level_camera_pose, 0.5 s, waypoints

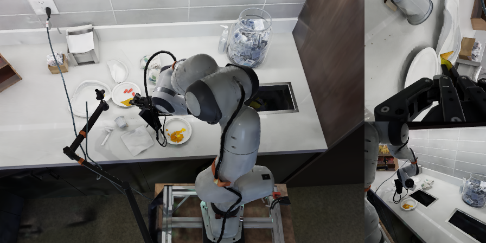R -240 1162 686, -80 49 33, -46 -87 18, 6. Camera 1257, 0 89 45, 100 0 0
R440791421420549533454413518006

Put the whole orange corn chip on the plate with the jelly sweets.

R430796439429557541450418529007
